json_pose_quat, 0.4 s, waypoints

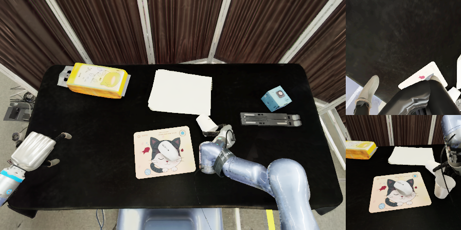R 480 -179 36, 56 58 -59, 47 -81 -36, 69, tips -20 83 130, -34 138 142, -31 77 86, -48 80 77, -59 83 58. L 352 377 196, 13 -35 -93, 87 -42 27, 81, tips 11 81 130, 26 152 141, 27 84 83, 38 88 64, 54 84 56. Camera 223 -20 854, 37 2 -93, 2 -100 -1
{"right": {"position": [0.480, -0.179, 0.036], "rotation": [0.268, -0.878, -0.156, -0.365], "gripper": 0.069, "thumb": [-0.020, 0.083, 0.130], "index": [-0.034, 0.138, 0.142], "middle": [-0.031, 0.077, 0.086], "ring": [-0.048, 0.080, 0.077], "little": [-0.059, 0.083, 0.058]}, "left": {"position": [0.352, 0.377, 0.196], "rotation": [0.185, 0.841, 0.508, -0.036], "gripper": 0.081, "thumb": [0.011, 0.081, 0.130], "index": [0.026, 0.152, 0.141], "middle": [0.027, 0.084, 0.083], "ring": [0.038, 0.088, 0.064], "little": [0.054, 0.084, 0.056]}}

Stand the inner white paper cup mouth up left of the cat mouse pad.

{"right": {"position": [0.481, -0.179, 0.052], "rotation": [0.268, -0.878, -0.153, -0.365], "gripper": 0.065}, "left": {"rotation": [0.185, 0.841, 0.508, -0.037], "gripper": 0.087, "thumb": [0.011, 0.082, 0.130]}}
